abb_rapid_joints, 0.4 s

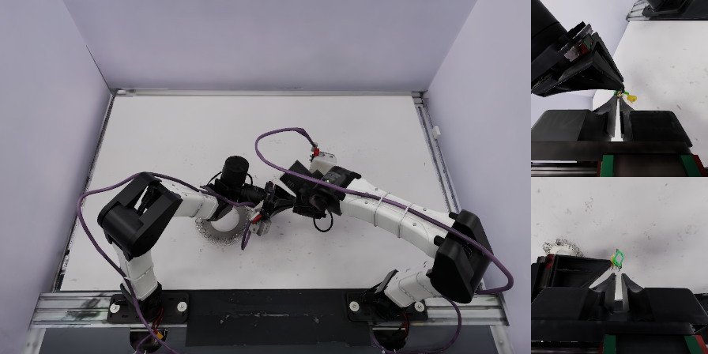R joints 50 83 65 -52 23 60, 226 -98 131, 50 -1 -87, -22 -97 -11, 9. L joints -40 106 46 38 64 75, 245 -72 121, -25 -95 -17, -50 28 -82, 3. Camera -172 9 946, 52 0 -86, -1 -100 0
T_ROB_R: MoveAbsJ [49.5,83.3,64.8,-52.0,22.8,59.9], vmax, fine, tool0;
T_ROB_R: g_MoveTo 8.7;
T_ROB_L: MoveAbsJ [-39.6,105.5,46.0,38.2,63.9,75.4], vmax, fine, tool0;
T_ROB_L: g_MoveTo 3.2;

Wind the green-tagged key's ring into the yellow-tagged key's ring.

T_ROB_R: MoveAbsJ [49.3,83.4,64.9,-50.2,24.5,60.6], vmax, fine, tool0;
T_ROB_R: g_MoveTo 7.8;
T_ROB_L: MoveAbsJ [-39.6,105.5,46.0,38.2,63.8,75.4], vmax, fine, tool0;
T_ROB_L: g_MoveTo 0.0;
